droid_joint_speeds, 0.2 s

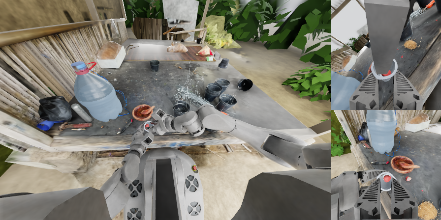R joints -30 -48 -51 -142 70 -59 -32, 373 83 155, 41 58 -71, 82 -58 0, 41. L joints 93 28 28 -136 37 37 6, 390 110 104, 87 -13 -47, -44 -62 -65, 56. Base. Head -5 50. Camera 45 19 699, 64 -7 -76, -7 -100 3

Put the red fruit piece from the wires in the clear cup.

[-0.03, -0.06, 0.07, -0.08, 0.04, 0.01, 0.00, 0.65, 0.00, -0.02, 0.00, -0.02, -0.01, 0.02, -0.03, 0.54, 0.000, 0.000, 0.00, 0.00, 0.00]
